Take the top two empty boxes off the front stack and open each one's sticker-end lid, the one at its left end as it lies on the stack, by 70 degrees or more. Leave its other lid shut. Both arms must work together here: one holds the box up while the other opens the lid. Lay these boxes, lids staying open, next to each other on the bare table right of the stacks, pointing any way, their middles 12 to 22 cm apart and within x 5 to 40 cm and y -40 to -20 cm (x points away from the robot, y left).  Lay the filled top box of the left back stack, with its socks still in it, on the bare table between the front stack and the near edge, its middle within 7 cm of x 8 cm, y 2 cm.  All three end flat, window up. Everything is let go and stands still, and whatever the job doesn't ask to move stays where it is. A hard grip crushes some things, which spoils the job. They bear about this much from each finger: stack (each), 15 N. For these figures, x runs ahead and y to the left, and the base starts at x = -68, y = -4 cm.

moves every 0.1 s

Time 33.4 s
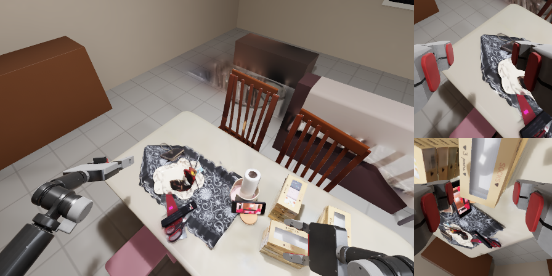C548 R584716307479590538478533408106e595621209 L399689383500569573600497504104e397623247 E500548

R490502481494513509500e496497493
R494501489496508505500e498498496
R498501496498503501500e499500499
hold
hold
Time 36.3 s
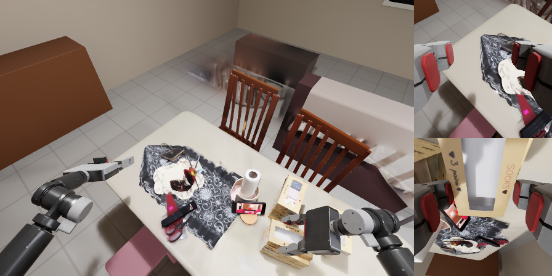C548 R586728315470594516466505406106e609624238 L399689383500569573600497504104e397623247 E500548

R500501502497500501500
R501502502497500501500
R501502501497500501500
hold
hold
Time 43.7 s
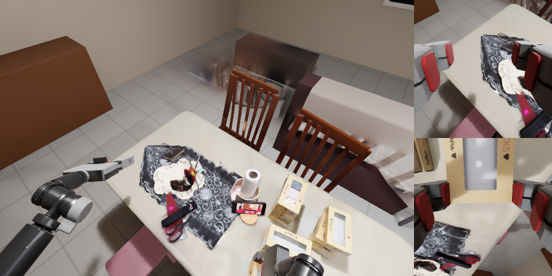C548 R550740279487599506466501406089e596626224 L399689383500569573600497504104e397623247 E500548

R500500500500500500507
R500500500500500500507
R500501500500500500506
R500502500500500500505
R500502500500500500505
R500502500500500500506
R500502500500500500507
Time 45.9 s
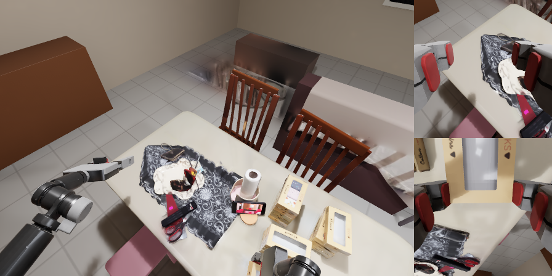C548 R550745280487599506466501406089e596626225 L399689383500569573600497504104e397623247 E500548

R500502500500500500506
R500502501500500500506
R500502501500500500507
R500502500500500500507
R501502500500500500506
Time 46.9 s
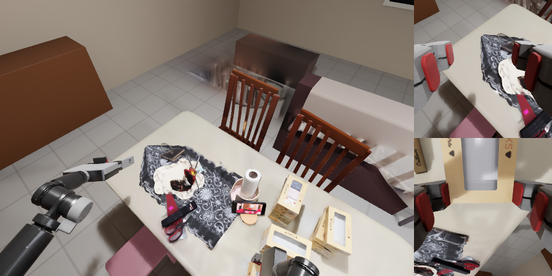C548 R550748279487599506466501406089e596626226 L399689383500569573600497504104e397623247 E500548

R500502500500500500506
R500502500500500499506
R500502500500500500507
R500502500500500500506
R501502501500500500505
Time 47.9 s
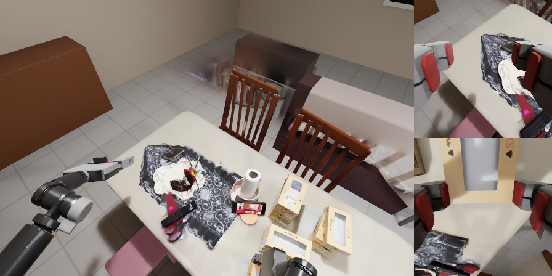C548 R551750279488599506466501406089e596626227 L399689383500569573600497504104e397623247 E500548

R500502500500500500506
R500502501500500500506
R500502501500500500507
R500502500500500500506
R500502500500500500505
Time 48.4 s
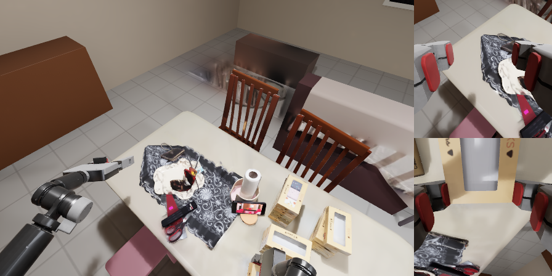C548 R551751279488599506466501406089e596626228 L399689383500569573600497504104e397623247 E500548

R500502500500500500506
R500502500500500500507
R501502500500500500507
R501502500500500500506
R500503500500500500505
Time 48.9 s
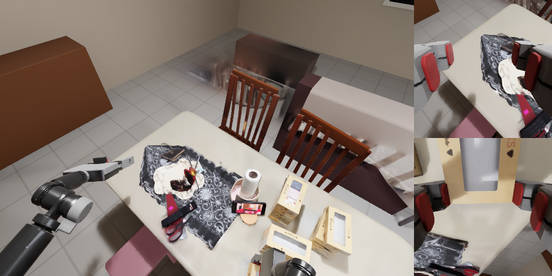C548 R551753279488599506467501406089e596626228 L399689383500569573600497504104e397623247 E500548

R500503500500500500506
R501502500500500500507
R500501501500500500506
R500502501500500500505
R500502500500500500506
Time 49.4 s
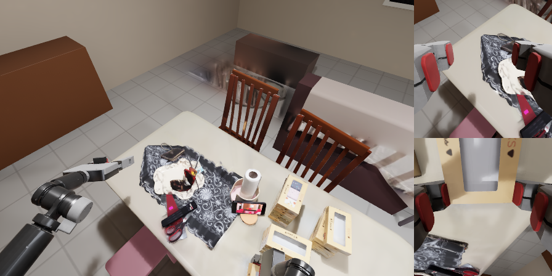C548 R551754280488599506467501406089e596626229 L399689383500569573600497504104e397623247 E500548

R500502500500500500507
R500502500500500500506
R500502500500500500505
R500502501500500500505
R500502500500500500506
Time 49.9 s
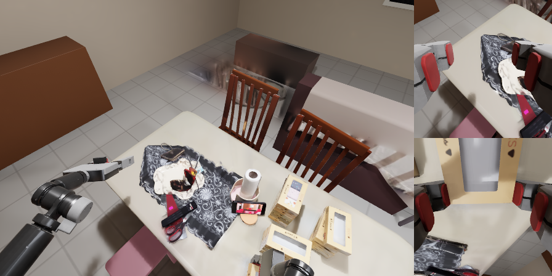C548 R551755280488599506467501406089e595626230 L399689383500569573600497504105e397623247 E500548

R500502500500500500507
R500502500500500500506
R500502500500501500505
R500502500500501500506
R500502501500500500506
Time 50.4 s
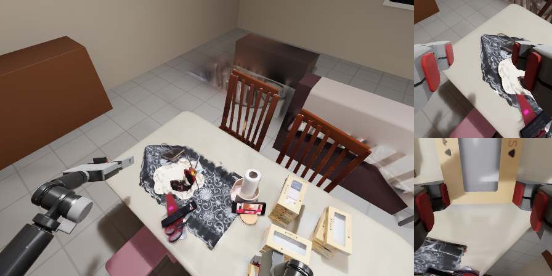C548 R551756279488599505466501406089e595626230 L399689383500569573600497504105e397623247 E500548

R501502500500500500505
R501502500500500500506
R500502500500500500507
R500502500500500500507
R500502500500500500507
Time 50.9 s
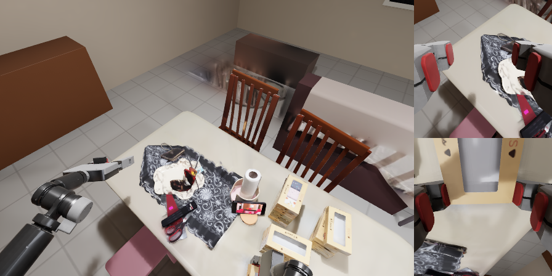C548 R551758279488599505466501406089e595626231 L399689383500569573600497504105e397623247 E500548

R500502501500500500507
R500502501500500500506
R500502500500500500505
R500502500500500500505
R500500500500500500505
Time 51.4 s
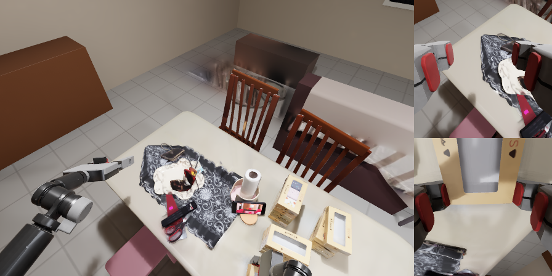C548 R551759279488599505467501406089e595626231 L399689383500569573600497504105e397623247 E500548

R500500500500500500506
R500501500500500500506
R500499500500500500505
R500498500500500500505
R501499500500500500505
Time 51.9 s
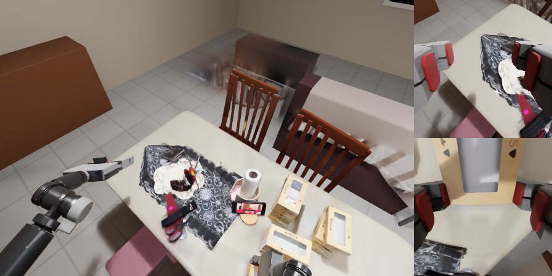C548 R550759280487599506467501406088e595626231 L399689383500569573600497504105e397623247 E500548

R500499500500500500506
R500499500500500500506
R500500499500500500506
R500500500500500500506
R500500500500500500505
R500500500500500500505
R500499500500500500525
R500499500500500500525
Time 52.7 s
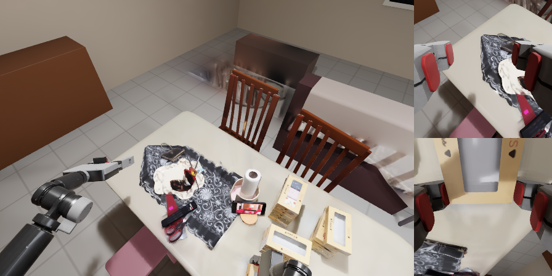C548 R550758280487599506466501406103e595626231 L399689383500569573600497504105e397623247 E500548

R500500500500500500506
hold
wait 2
R505499499501500502500
R510498498501499504500
R511497496501499505500
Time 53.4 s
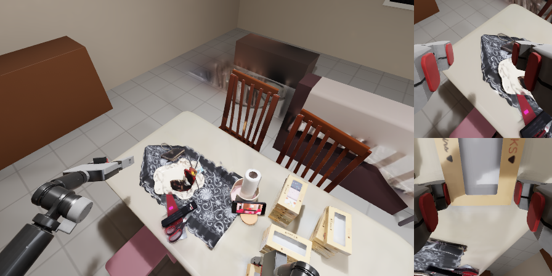C548 R552757279483598507467501405106e599626229 L399689383500569573600497504105e397623247 E500548

R510498496501499504500
R510499496501499503500
R508498497501500503500
R506499497
R506499498501499502500
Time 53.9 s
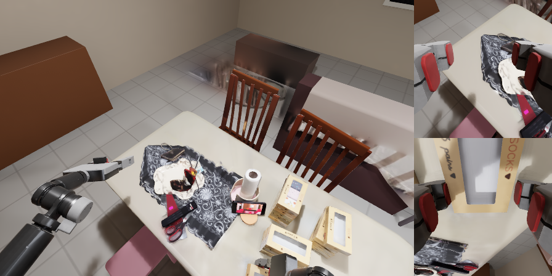C548 R556757278477597508468500405106e607625225 L399689383500569573600497504105e397623247 E500548

R505498499501499503500
R507499497
R505499498501500502500
R504499498
R505500498500499501500
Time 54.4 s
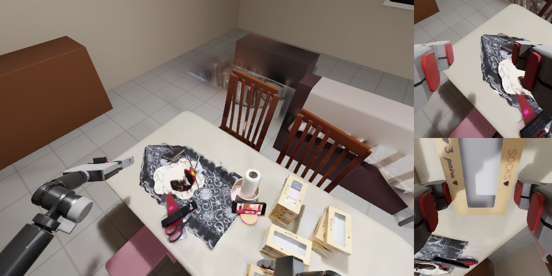C548 R559756277474596509469500405106e612625223 L399689383500569573600497504105e397623247 E500548

R504500499
R504499499501500501500
R503499499
R503500498500500501500
R502499499
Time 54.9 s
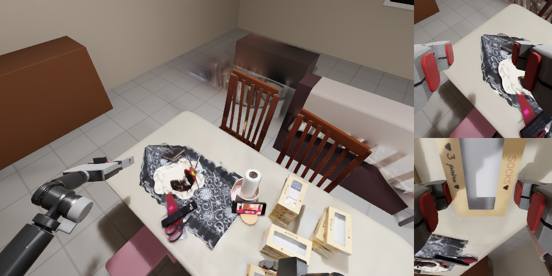C548 R560756276472595510469501405106e615624222 L399689383500569573600497504105e397623247 E500548

R503499499500499501500
R502499499500499502500
R503500499
R503500499
R502499499501500501500
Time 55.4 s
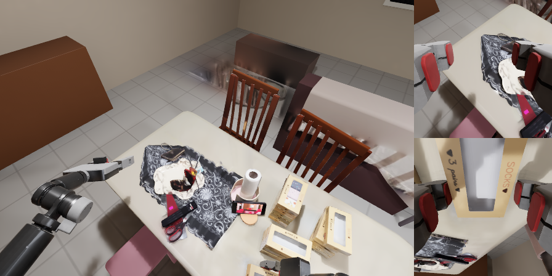C548 R561755276469595510470500405106e618623222 L399689383500569573600497504105e397623247 E500548

R502499499
R503500498
R502500499500500501500
hold
hold
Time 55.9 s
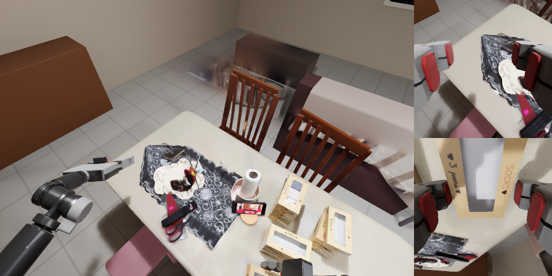C548 R562755276468594510470500405106e620623222 L399689383500569573600497504105e397623247 E500548

hold
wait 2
R500499500500500500495
R500499500500500500495
R500500500500500500496
R500500500500500500494
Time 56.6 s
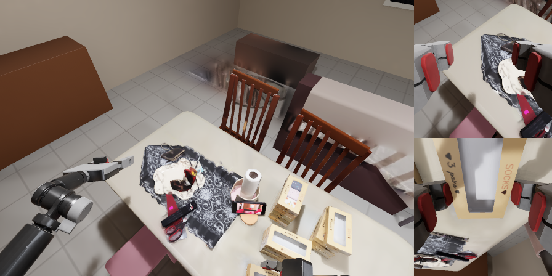C548 R562755276468594511470500405094e620623222 L399689383500569573600497504105e397623247 E500548

R500500500500500500509
hold
hold
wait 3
R500490500
R500480500
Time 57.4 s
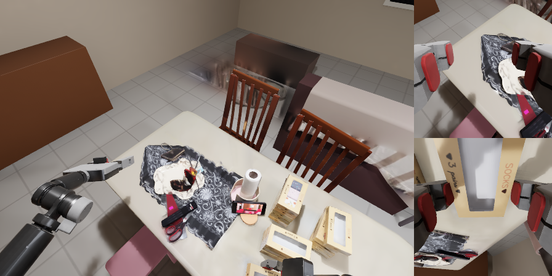C548 R562752276468594511469500405094e621622221 L399689383500569573600497504105e397623247 E500548

R495474506501498503500
R492472509501495505500
R496483508501497503500
R501496504
hold
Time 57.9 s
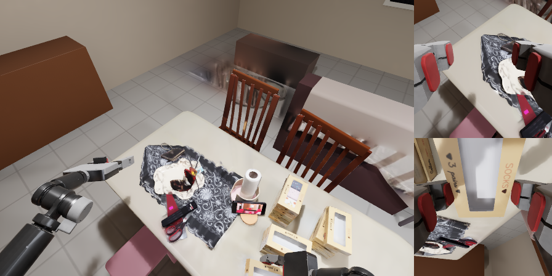C548 R560743279463592511473500404094e627620223 L399689383500569573600497504105e397623247 E500548

hold
R494486506500497502496
R489472512500494505500
R490467515500494506509
R489464518501493506507
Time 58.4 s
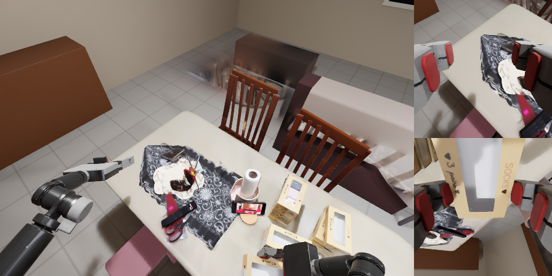C548 R556732283456590507481498402088e633618229 L399689383500569573600497504105e397623247 E500548

R488463517501493507500
R488462519501493507505
R489463518501493507505
R488462518501493507500
R488463516501493507505
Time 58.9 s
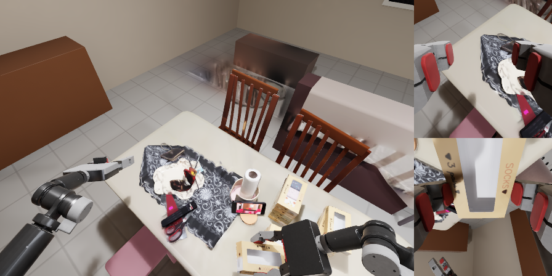C548 R548712291444583501495497400088e641612244 L399689383500569573600497504105e397623247 E500548

R488464518502493507506
R489465516501494506505
R489466516501494506500
R490468516501494506500
R489470515500495506500
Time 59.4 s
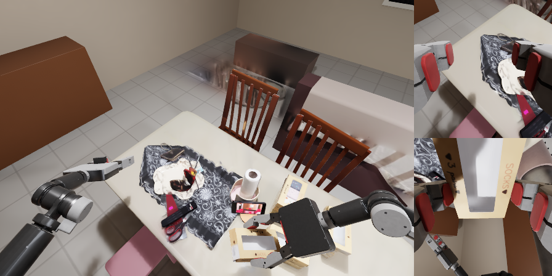C548 R542694299434575494508499400088e644606256 L399689383500569573600497504105e397623247 E500548

R491474513501495505500
R492476512501496504500
R496487508
R499497503
hold
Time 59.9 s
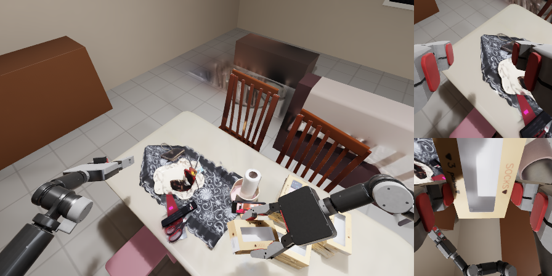C548 R540686303432573491513500401088e643603262 L399689383500569573600497504105e397623247 E500548

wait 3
L504501500e500500501
L515504499498503499500e501499503
L529507498497508498500e501498507
L542508497496511498500e501498509
L555510493495514498500e501497512
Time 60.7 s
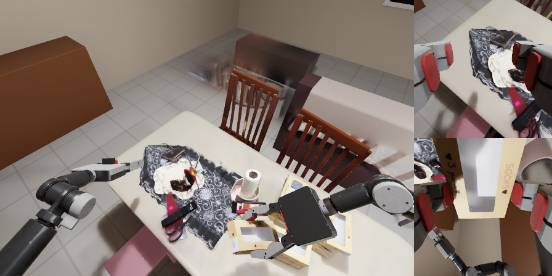C548 R540686303432573491513500401088e643603261 L413692381510572569599494492105e397622250 E500548

L566509489495518497500e501496514
L575508482494521496500e501495517
L581506476494523496500e501494519
L585503468494525496500e502493520
L584499460495527496500e503492521
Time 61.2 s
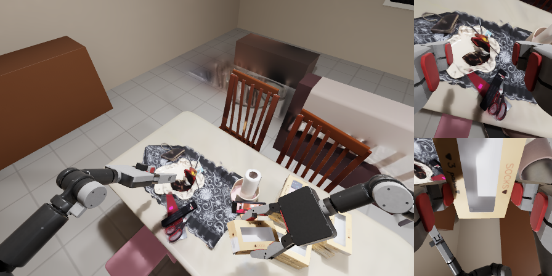C548 R540686303432573491513500401088e643603261 L456696368542577548586484451106e397619259 E500548

L583495452495529496500e503491521
L578491444496530496500e503489522
L571487439497530495500e502489520
L562485436497529495500e503489519
L552482435498528494500e503488519
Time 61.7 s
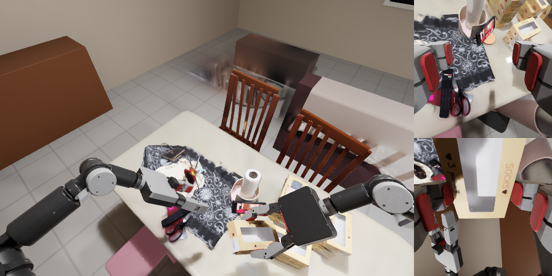C548 R540686303432573491513500401088e643603261 L495690335566574512545474415106e399614270 E500548

L543481436498527494500e503489516
L533481439498524495500e504489516
L523482447499521495500e502491512
L518483453499518495500e502492510
L512486463499514496500e501493508
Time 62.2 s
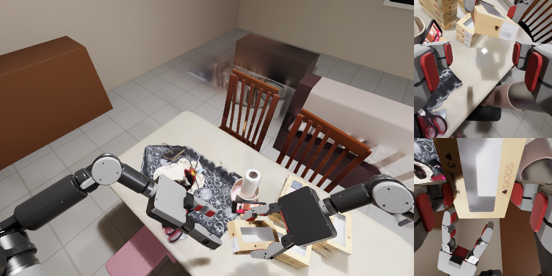C548 R540686303432573491513500401088e643603261 L510681306572567481504469405106e400609277 E500548

L508489472499510497500e500495506
L504494485500505498500e499498503
L501498495e499499501
hold
hold
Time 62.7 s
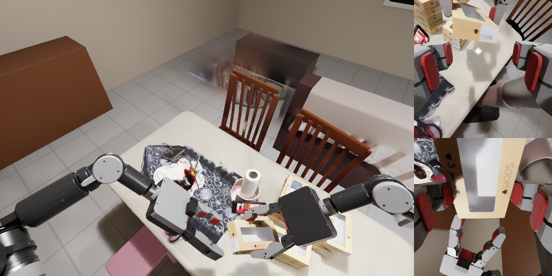C548 R540686303432573491513500401088e643603261 L512678299572565476496468405106e401608278 E500548

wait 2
L505501503
L510503506
L512503507
L510502506
L511503503
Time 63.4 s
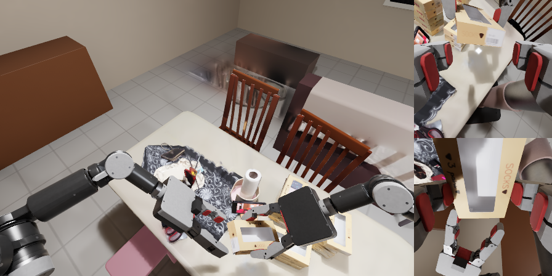C548 R540686303432573491513500401088e643603261 L516680302571565475496468405106e405606280 E500548

L512505501
L510503501
L507502498
L506502495
L505501491
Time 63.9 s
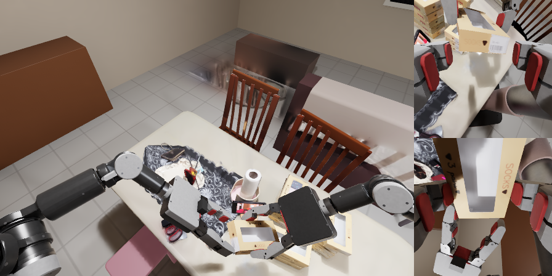C548 R540686303432573491513500401088e643603261 L521681302572565476496469405106e409605281 E500548

L503500487
L502500486
L502501486
L502501486
L501500487
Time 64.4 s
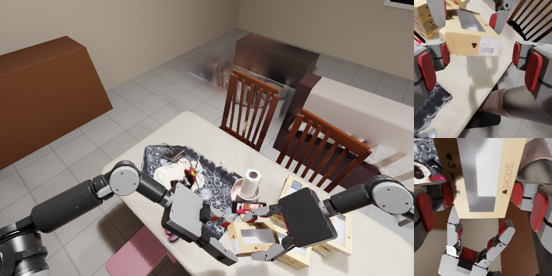C548 R540687301432573490514499401089e643603261 L522681296572565477497470405106e407609277 E500548

L497499492
L493497497e499505493
R500500501500500500505 L490494498e497505493
R500500501500500500505 L491490498
R500499501500501500506 L491489498
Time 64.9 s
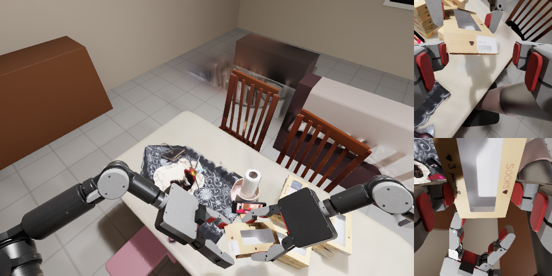C548 R540687301432572490515500401088e643603261 L518677294572565477497470405106e404612274 E500548

R500499501499501500506 L493488499
R500500500499501500505 L495488499
L498487499
R500500500500500500505 L500487500
L502487501
